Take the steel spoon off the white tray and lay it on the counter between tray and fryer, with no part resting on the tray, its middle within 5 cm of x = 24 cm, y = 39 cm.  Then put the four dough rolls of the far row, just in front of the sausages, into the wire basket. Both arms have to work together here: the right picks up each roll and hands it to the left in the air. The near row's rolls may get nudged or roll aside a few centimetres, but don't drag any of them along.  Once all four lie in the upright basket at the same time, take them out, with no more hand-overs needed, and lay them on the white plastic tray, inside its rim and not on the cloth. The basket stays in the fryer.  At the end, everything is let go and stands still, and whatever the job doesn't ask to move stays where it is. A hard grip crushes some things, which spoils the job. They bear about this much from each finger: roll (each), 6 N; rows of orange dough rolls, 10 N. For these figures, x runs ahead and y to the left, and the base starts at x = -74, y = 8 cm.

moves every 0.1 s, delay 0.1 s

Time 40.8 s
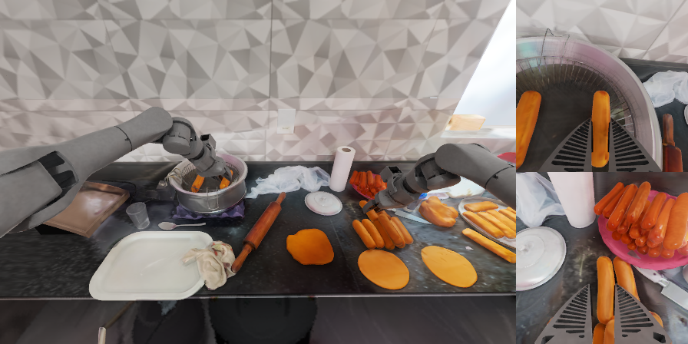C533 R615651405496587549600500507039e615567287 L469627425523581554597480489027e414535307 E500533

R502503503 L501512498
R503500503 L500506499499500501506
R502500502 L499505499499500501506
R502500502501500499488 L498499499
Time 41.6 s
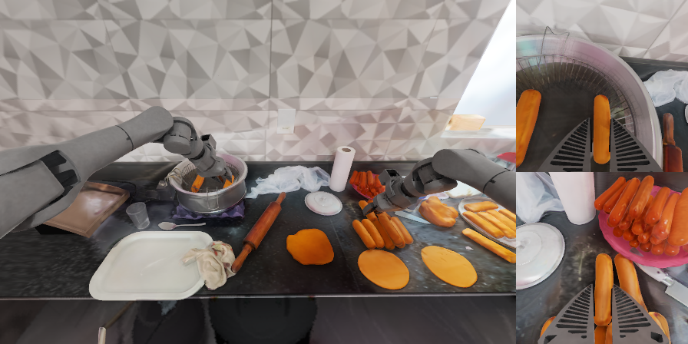C533 R615653405497587550600500507029e616568286 L469626425522582553597480490031e415534307 E500533

R498500502 L492461497500504502500
R496496504 L499462494502511505509
R494492506 L506464493503518507509
R493480506 L514475487504526510505
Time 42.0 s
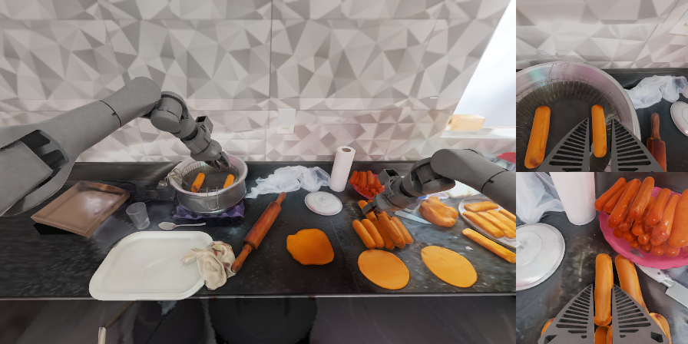C533 R615652406497587550600499507029e615567286 L468609424525582552596484478037e413527306 E500533

R493471506 L520478485506531511500
R484463505503497498500 L526481480506534511500
R478459504505495495500e512489493 L527480479506534510500
R466463501510491490500e517496481 L533477475506534507500
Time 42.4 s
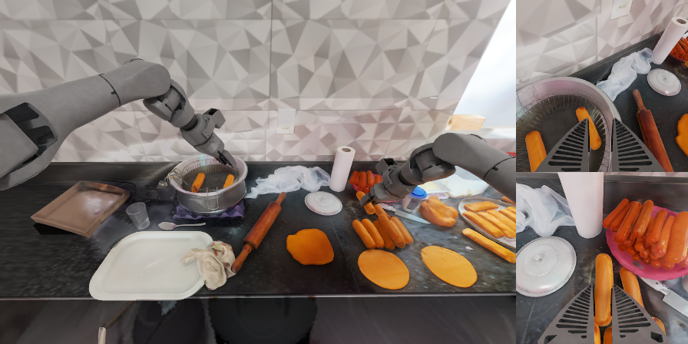C533 R610641407498586552600497509029e616565287 L476602417534583544579500438039e414517306 E500533

R459462504515487486500 L536477471506535504500
R447470501518484483500 L538479466505536503500
R443474500519482482500 L540480463504536502500
R440475499519481482500 L537482467504532501500
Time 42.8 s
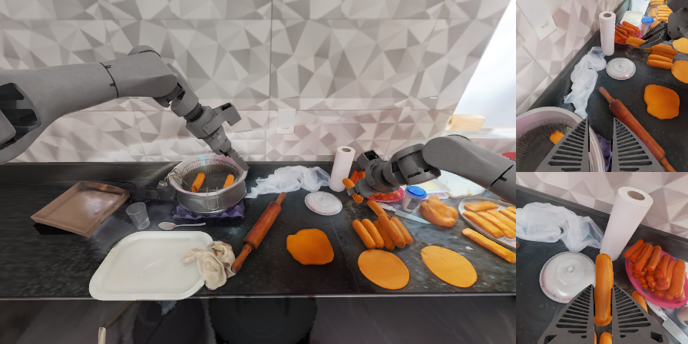C533 R592626409503572569594474524029e622566280 L492595404548583529539509408039e415509305 E500533

R441477497519482482500 L532486471504529501500
R442479494519481482500 L520492481502519501500
R442482492518481483500 L513496489501511501500
R444484489517481483500e498514486 L504500496501505501500
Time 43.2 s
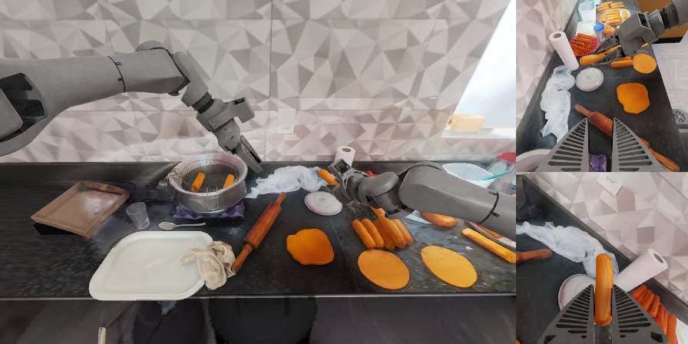C533 R572617409500552585577446533029e623569274 L503590394555582514507513401039e418506306 E500533

R444485488518480483500e498514486
R442492484516480483500 L498502501
R443490486516480483500 L498502501
R445483490518480483500 L497503501
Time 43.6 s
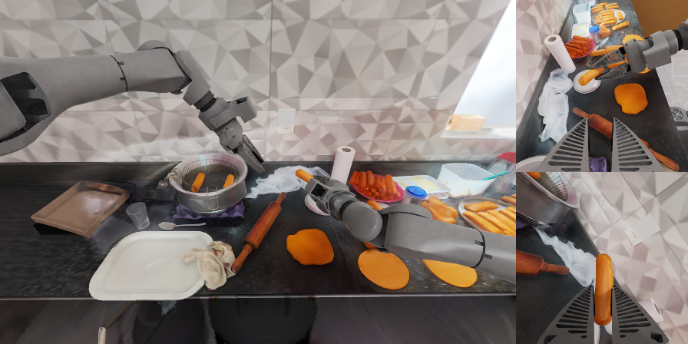C533 R548611403483529594547418533029e623574268 L504589393556582513503513401039e419506307 E500533

R445480491519481483500 L498502500
R447481492518481483500
R447481492518481483500
R456482494516484485500
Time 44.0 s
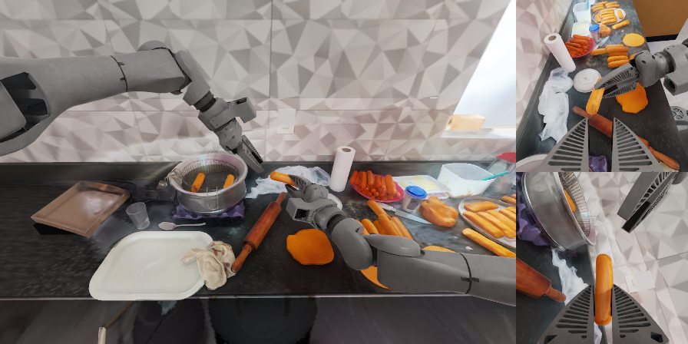C533 R526604398462511592517403518029e622574268 L504590393555582513503514401039e419506307 E500533

R463486496513487488500 Le503494500
R477490499508492493500e497503504 Le504493500
R487493500505495496500e498503501 L503495502
R494500498502498498500 L502499501
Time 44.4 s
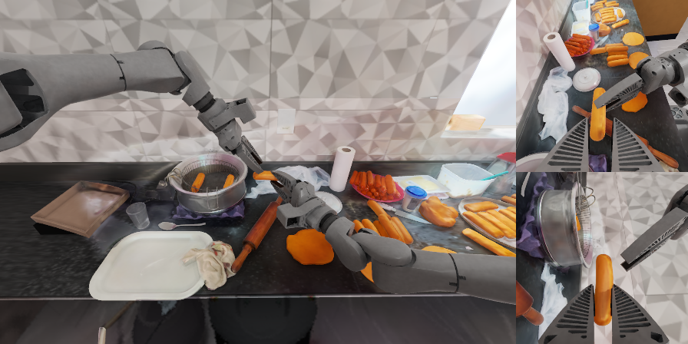C533 R513599396449503586501400504029e621574270 L504590393555583513503513401039e420505307 E500533

R498503499
R499502499
hold
hold
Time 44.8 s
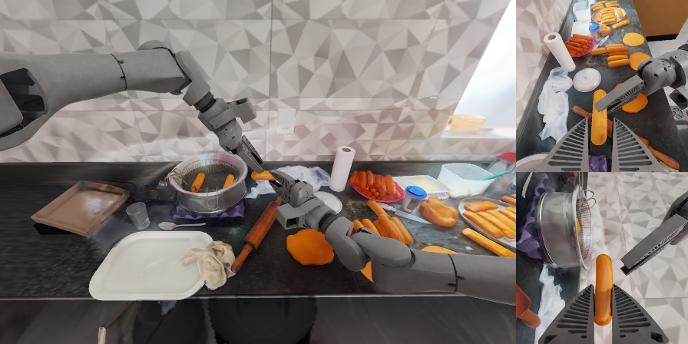C533 R512599396448502585500400503029e621575270 L504590393555583513503513401039e420505307 E500533

hold
hold
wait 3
L502503501
L504506502
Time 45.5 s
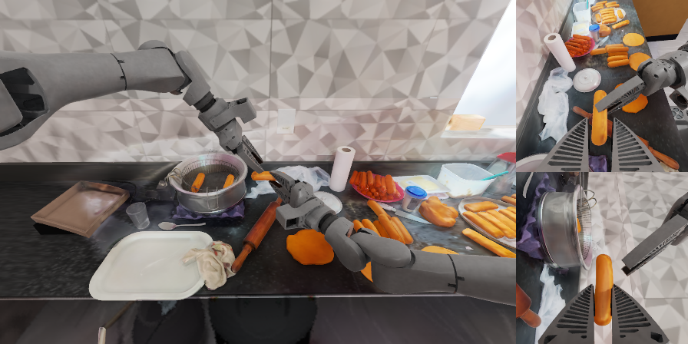C533 R512599396448502585500400503029e621575270 L504590393555583513503514401039e420505307 E500533

L509514502499501501500
L513520503499502501500
L515523502
L514524502
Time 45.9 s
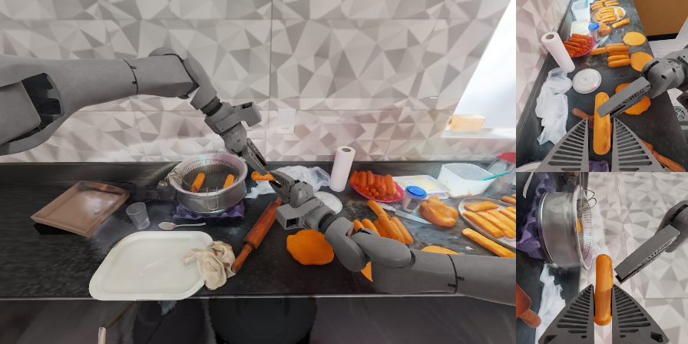C533 R512599396448502585500400503029e621575270 L508594395555583512502513401039e424506309 E500533

L510520501
L506515500
L502509500
L500506500
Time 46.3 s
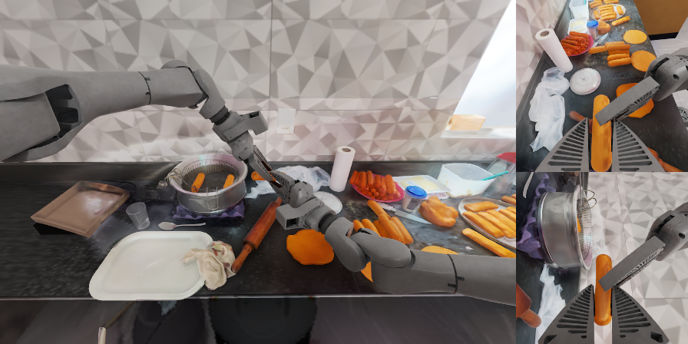C533 R512599396448502585500400503029e621575270 L512600395555583512501513401039e427509311 E500533

L499503501500501501486
L498503500500501501486
L499503500500500500493
L498503501
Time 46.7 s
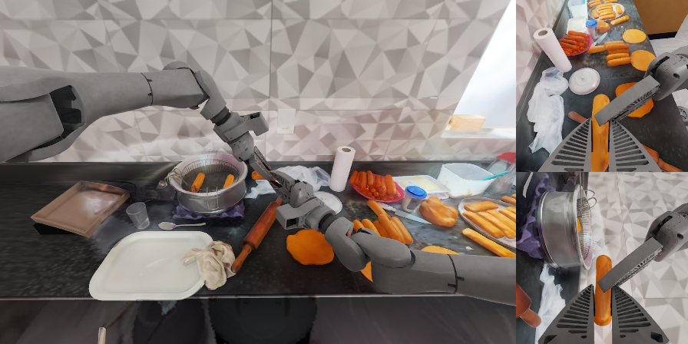C533 R512599396448502585500400503029e621575270 L512600395555583511500513401027e428509312 E500533

L498502501
Le502496500
R501499498500500500516 Le503496500
R503498495500500500516 L500498502
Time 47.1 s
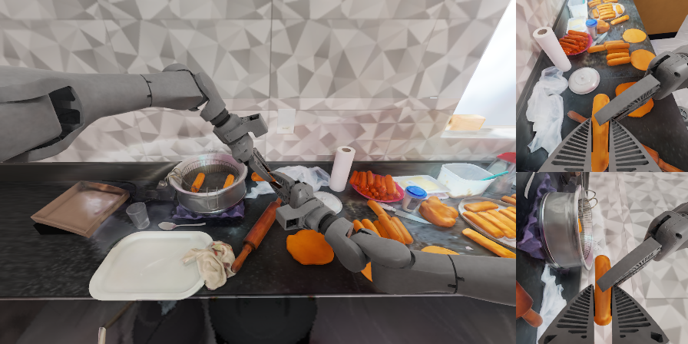C533 R512600395448503585500400503032e621575270 L512601395555583511501513401027e428509312 E500533

R513500489499501501510 L501498505
R521502483498503502500 L499500509500499500500
R534507487493508507500 L493501516499493500500
R543511494488512511500 L487502521498487499500
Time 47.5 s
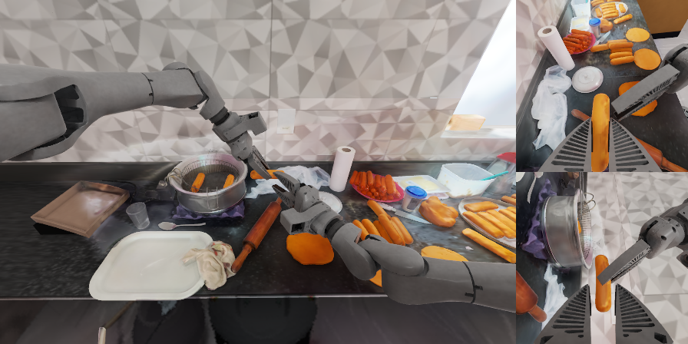C533 R517599390450503586503400506043e624573266 L510601398554583513503513401027e429509312 E500533

R551516506483517515500 L477503525497479498500
R555519515481520518500 L469505525497473498500
R555519519480521519500 L463506523496469499500
R555520519479522519500 L462507521495468499500
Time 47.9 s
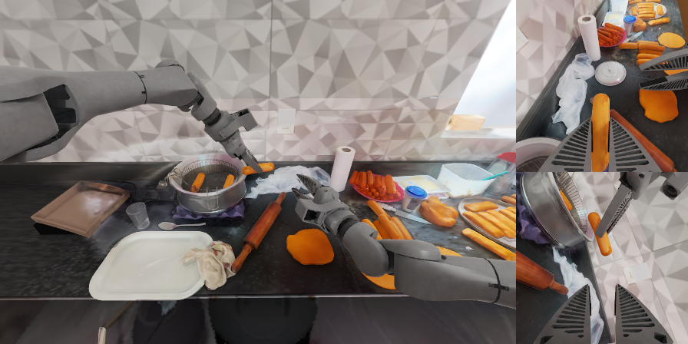C533 R537605395470516594530408526043e626571263 L501601409550582528534511407027e426510311 E500533

R555519519479522519500e494506507 L460508519496468499500
R554519519480521520500e492508510 L458511518496469499500e485517497
R554530515478520520500 L451515514496469499500e484523497
R556526516478521519500 L446523510496469500500
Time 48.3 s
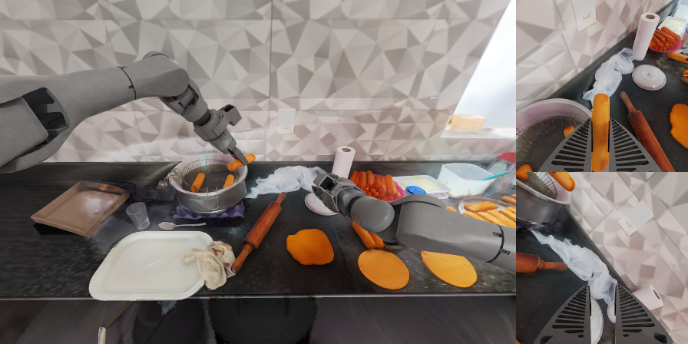C533 R559612403490539592563431536043e624572267 L485600419535582545572507431027e419513309 E500533

R560521513480519517500 L440525507497469501500
R561518511482516516500 L438523506498469501500
R565522504483513514500 L442523504499472502500
R569521500484511513500e504490504 L451521504499475502500
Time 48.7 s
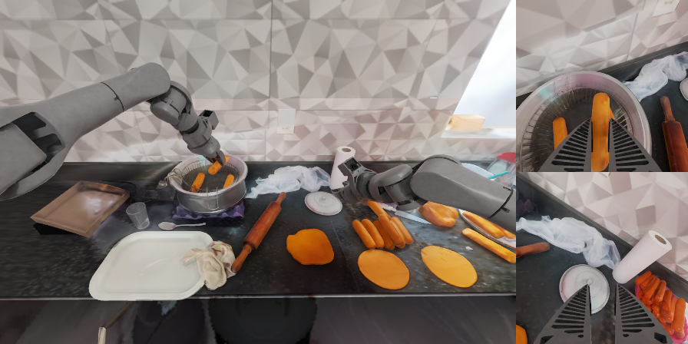C533 R582623407498563578585460534043e623570273 L461606424513583554595506468027e414522307 E500533

R571522496484510513500e503490506 L470514503499484500500
R570529492483510513500 L483509502499491499500
R568523495484510512500 L495504500500496499500
R566516499486510511500 L500502500
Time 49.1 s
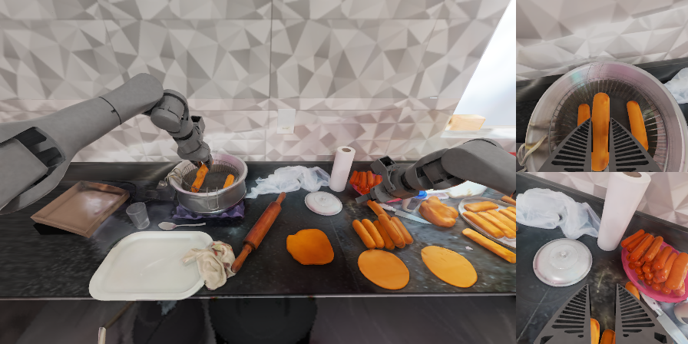C533 R608634405495579561594484529043e623565276 L448610425500583556599508488027e412527306 E500533

R549508502490508510500 L503502499e501492501
R535501504493506508500 L503501499e502491501
R518497505497504505500 L502495502
R506493506500502502500 L503497501
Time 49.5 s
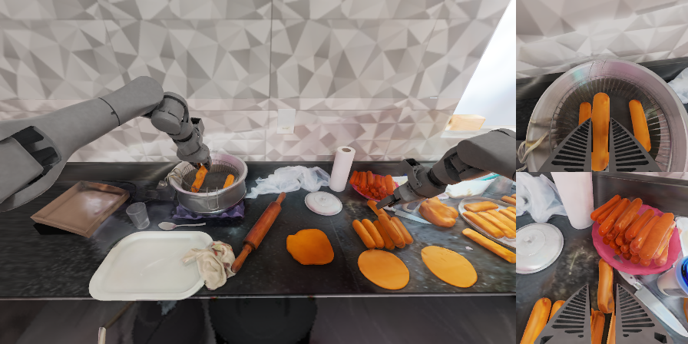C533 R626641403491587549597498522043e620561285 L448612424500583555599508489027e412526306 E500533

R500496503 L503501499
R500498502 L502501499
R501499501
R501498501
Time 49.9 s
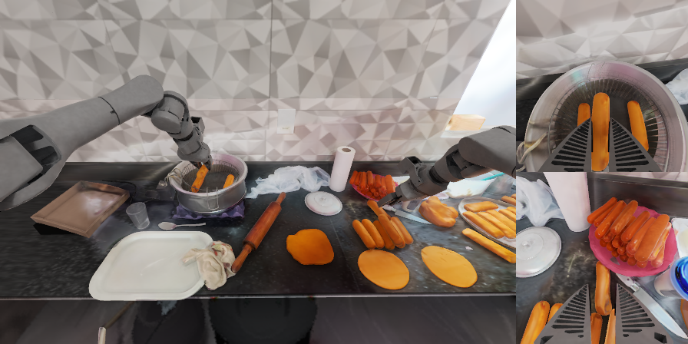C533 R627640404490587549598499521043e619561287 L449611424500583556599507489027e412525306 E500533

R500498501
hold
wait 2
R501504501 L501504502
R501507502 L501508503
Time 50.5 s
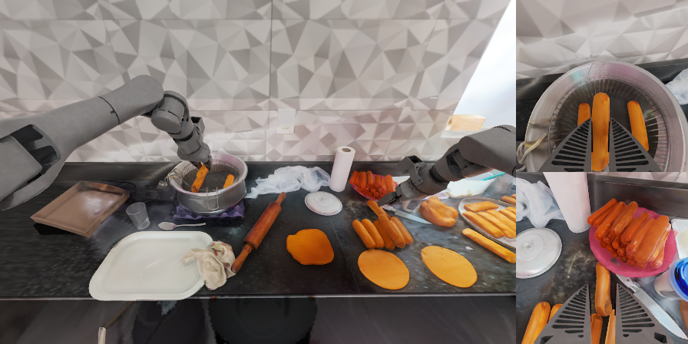C533 R627640405490587549598499521043e619561287 L449611425501583555599507489027e412525306 E500533

R498514504500501500500 L500520506
R497520505500502500500 L500531506
R498524503 L500538504498499500500
R497523502 L500538503
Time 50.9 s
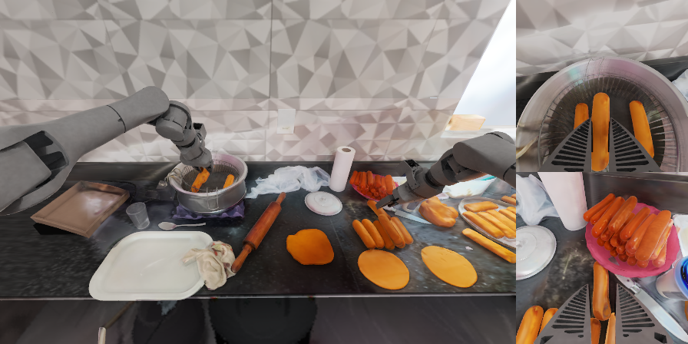C533 R628645406491587549598499519043e617562288 L449619427501583556599507489027e414528307 E500533

R498520501 L500531502
R498516499 L500525501
R498511499 L499516500
R499509498 L499510499
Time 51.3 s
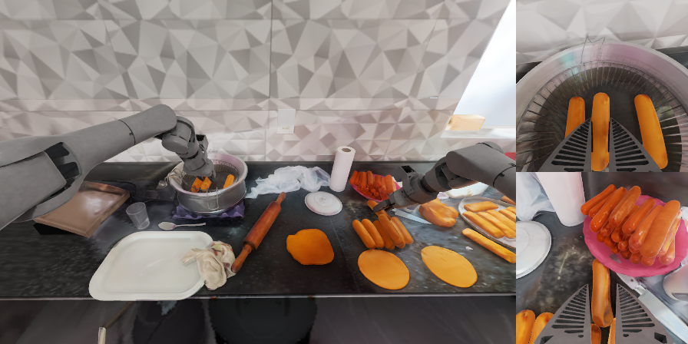C533 R627650407491587549598499518043e615565289 L449629428500584555599506490027e417531309 E500533

R498506498 L499505500500500501506
R498505498 L499504500500500501506
R499503499500501500488 L498503500
R499502499500501500488 L498504499
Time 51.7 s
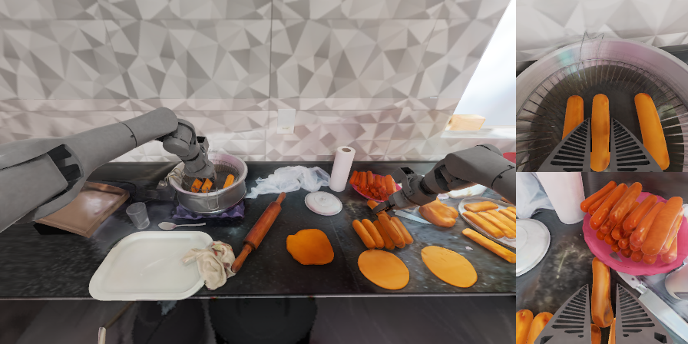C533 R628652407492587549598499518041e615565289 L449630428500584555599506490031e417532309 E500533

R497503498500500501494 L498503499
R498503497 L498503499
R498503498 L499502500
R498503498 L499502499
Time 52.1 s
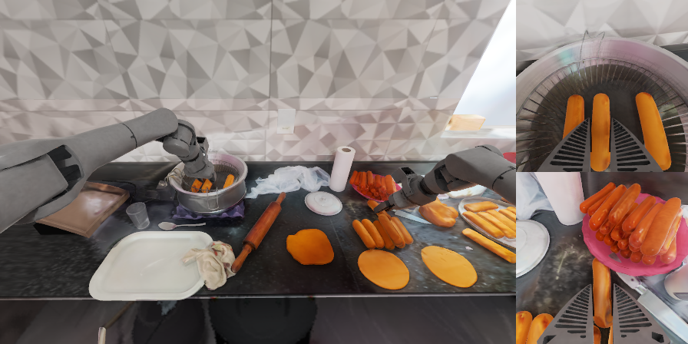C533 R628651407492586550598499518033e615565289 L449630428500584555599507490032e417532309 E500533

R498503498
R498503498
R498502498
R498502498
R498502498
R498502498
R498502498
R499502498
R499502498
R499502498
R499502498
R498502498499500500508
R498502498499500500508
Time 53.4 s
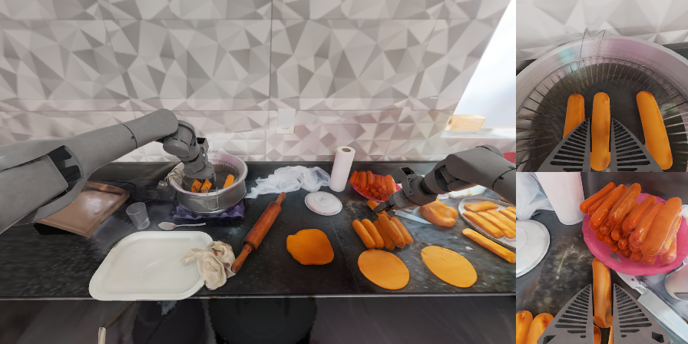C533 R627652407492586550598499518034e615566289 L449631428500584555599507490032e417532309 E500533

R499501500500500500496
R499500502500500500492
R500500502500500500494
hold
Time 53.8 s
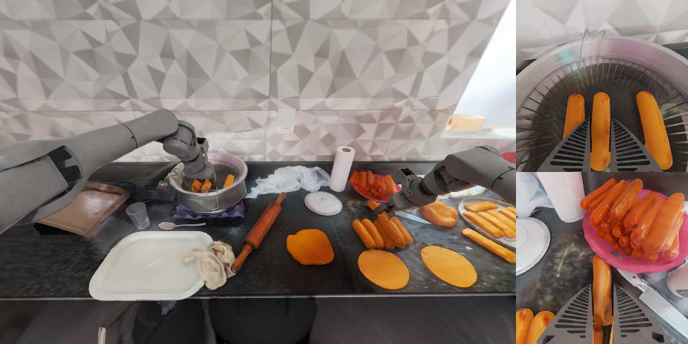C533 R627653406491587549598500518034e615566289 L449631428500584555599507490032e417532309 E500533

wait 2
R500499501500500500507
hold
R499499501500498500500 L500497501
R498499501500496500500 L500494501
R494498503501492500500 L501482500
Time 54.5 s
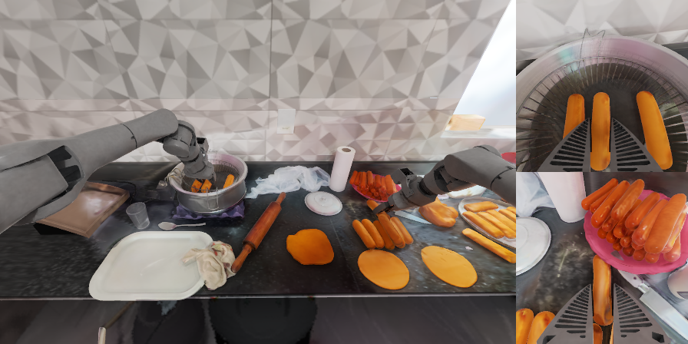C533 R627653407491587549598500520034e614565289 L449631427500584555599507490032e417532309 E500533

R490498504501489500500 L502471501
R487495504500486500500 L504459501501502500500
R486492505500485500500 L505451501
R486482506501488501500 L515452497501508500512
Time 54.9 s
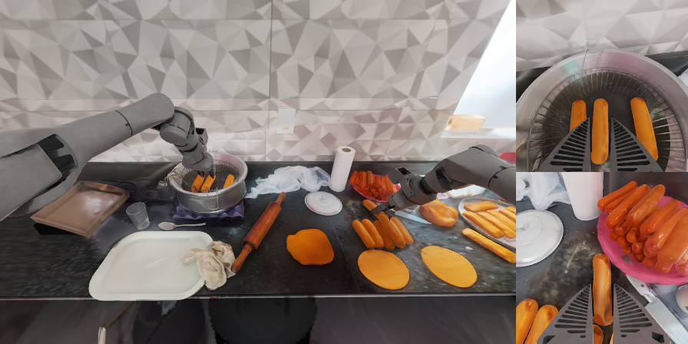C533 R623652407483587546593499535034e614564291 L450620427500584554599507489032e416527308 E500533

R491473507501492500500 L524457493500515500512
R490466504502496499500 L536466486500525500507
R486461503504499498500 L545473482501531500500
R476464500508500495500 L550478477501535500500
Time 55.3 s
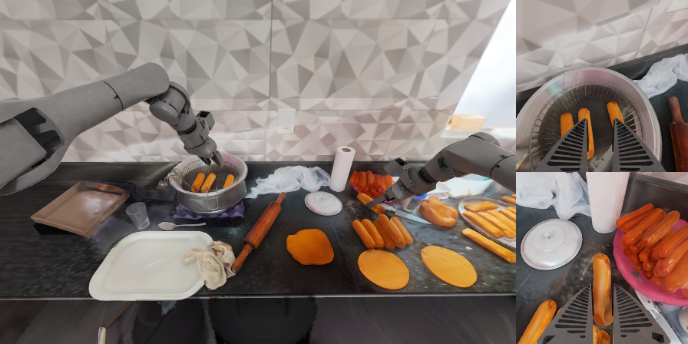C533 R617642409478586546590498545034e616560291 L462606423515584552593506463042e415519307 E500533

R467473496510500492500 L551478475501536500500
R458483492512499490500 L551476471502538500500
R453488491514499489500 L551474467503539501500
R449491490515499488500e500528474 L548474464504538501500
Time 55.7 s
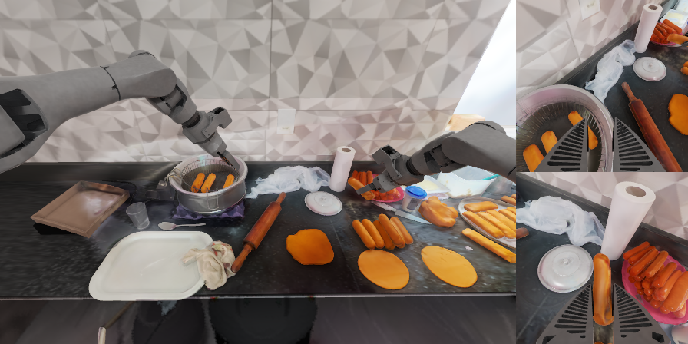C533 R602627412487577562589481542034e623562281 L481600412538584539564507423042e415511306 E500533

R448491491515499488500e492532482 L545475463505537501500
R442497488514497489500 L539479466504533501500
R441492491515495489500 L535483470503530501500
R444487493516491488500 L524488480503521500500e509499505
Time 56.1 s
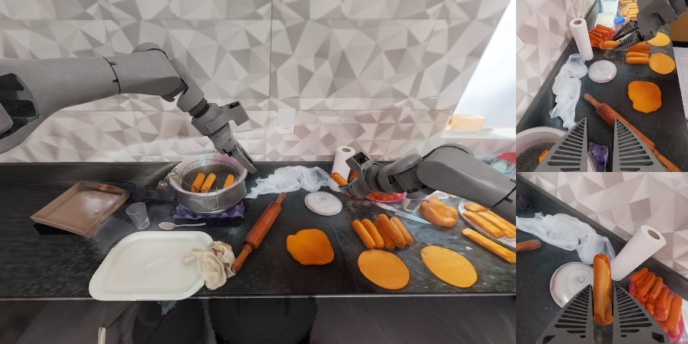C533 R585620410497564577584460536034e621571274 L497593399551583522525511404042e416506305 E500533

R445486492517488487500 L515492488502513500500e506501503
R448486491517485486500 L507498494500506501500
R449486490517483485500 L503500498
R452485490516482484500
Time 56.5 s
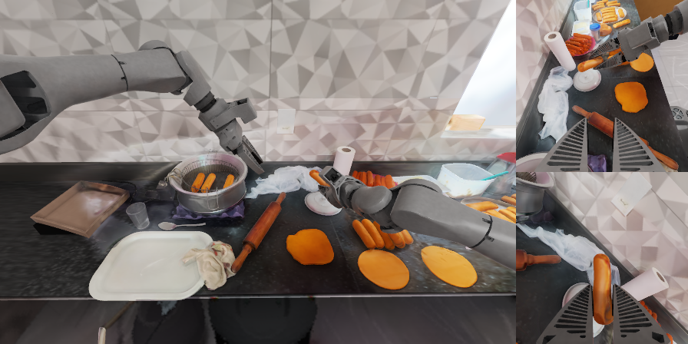C533 R562614407493542591566433535034e620577269 L504590393554583513504513401042e419506307 E500533

R452484490516482484500
R452481492517483484500e501502493
R452482491517483485500e500503495
R450484490516482485500
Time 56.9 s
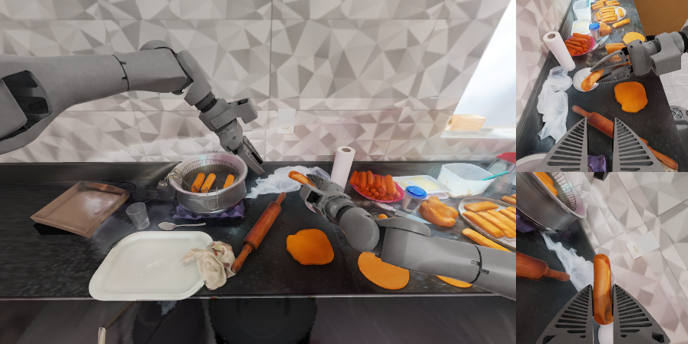C533 R542608402478523595539413530034e621577265 L504590393554583513503513401042e420506307 E500533

R452484492517482484500
R456482494517483484500
R456484493516484485500 Le501494499
R465486495513487488500 Le501493499
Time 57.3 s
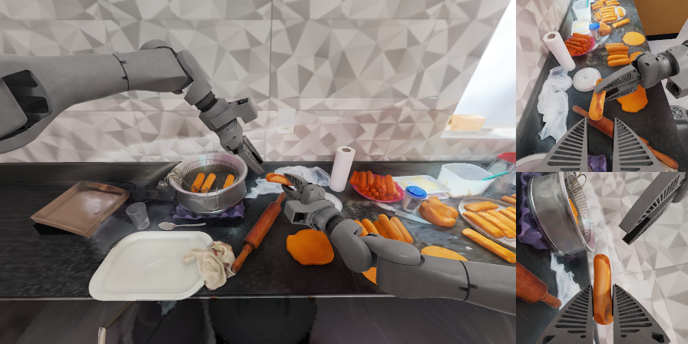C533 R522603397458508590512402514034e621577266 L504591392554583512503513401042e420505307 E500533

R473490497510490491500 L502496502
R485493499505494494500
R493497500502498497500
R498497501e499502499
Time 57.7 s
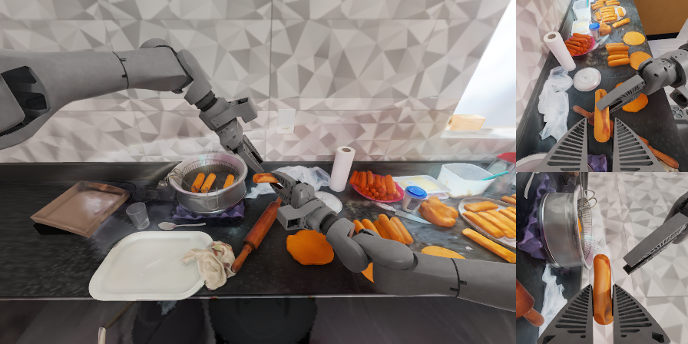C533 R513600395448503585501400504034e620577268 L504590393554583513503513401042e421504307 E500533

hold
R500502499
R500503499
hold
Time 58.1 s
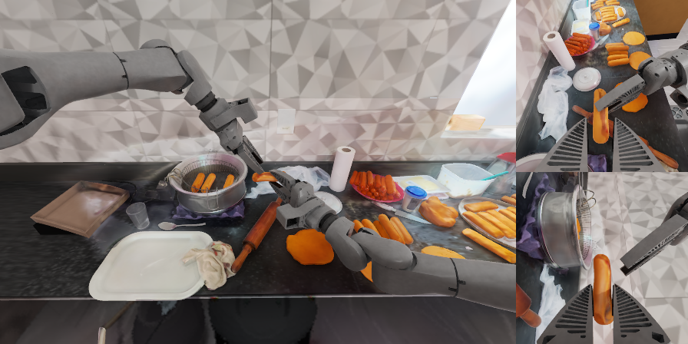C533 R513599396448502585500400503034e620577268 L504590393554583513503513401042e421504307 E500533

hold
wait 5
L502503500
L504506501500499499500
L509514501
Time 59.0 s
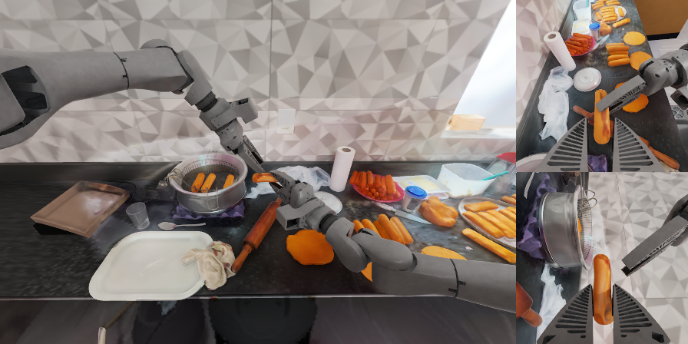C533 R513599395448503585500400503034e620577268 L505590393554583513503514401042e421504307 E500533

L513520500
L516521500500499500500
L515521501
L511517499
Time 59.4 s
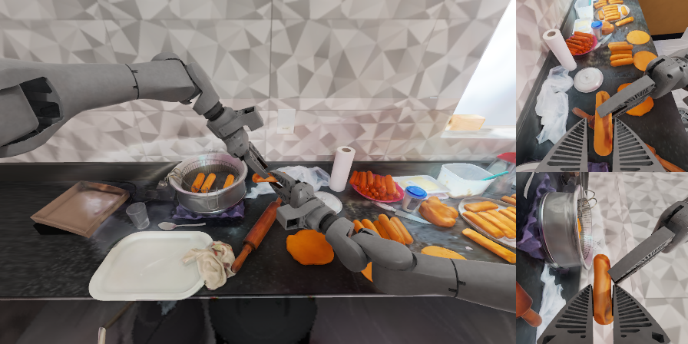C533 R513599395448503585500400503034e620577268 L509597395554583515505514401042e423507309 E500533

L507512499
L504506499
L502503499
L501502499500500499486
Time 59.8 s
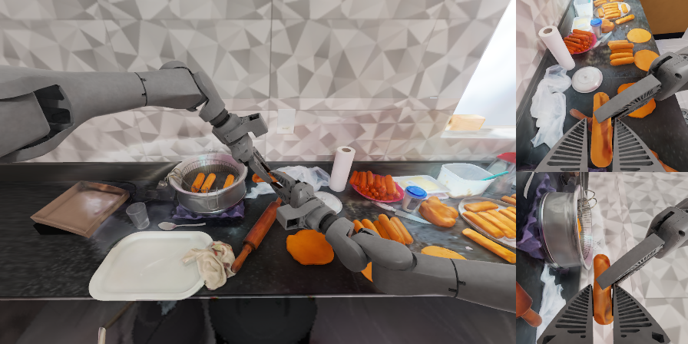C533 R513599395448503585500400503034e620577268 L511600395554583515505514401042e424509310 E500533

L501501499500500499486
L501501499499500500493
hold
hold
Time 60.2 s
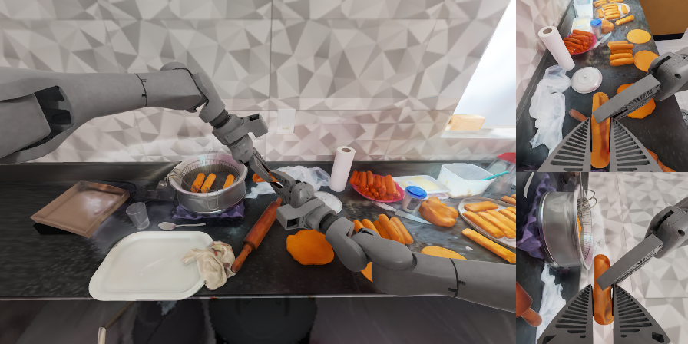C533 R513599396448503585500400503034e620577268 L512601394555583514505513401030e424509310 E500533

hold
R501499497500499500514
R503499494500499500511
R511499487499501501507 L499501506
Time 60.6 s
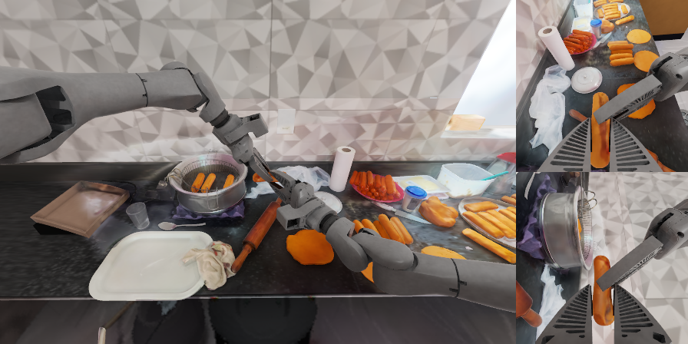C533 R513599395447503585500400503041e621577267 L512601394555583514505513401030e425509310 E500533

R518500481498502502500 L498501510
R530503482494507506500 L492501517499494499500
R538505486491510509500 L486502522498488499500
R542507495487514512540 L476503525496480498500
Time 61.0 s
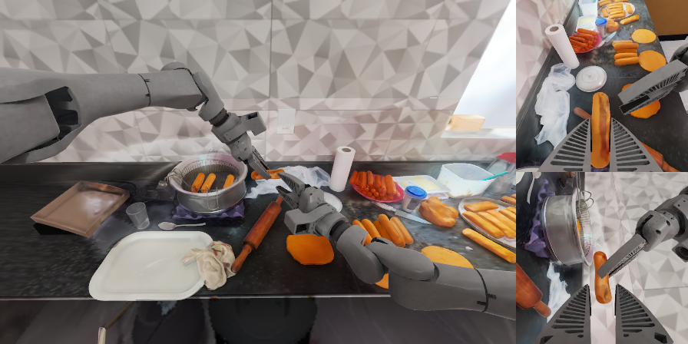C533 R520599389451504587507401508044e625574262 L510601400554583517510513401030e426510311 E500533

R546508503484517514540 L470504525495475497500
R545507505484518515540 L464506524494472498500
R544508505484517515540e501500497 L463507522493471498500
R544509505483517516530e500501499 L462507521493471498500e490512498
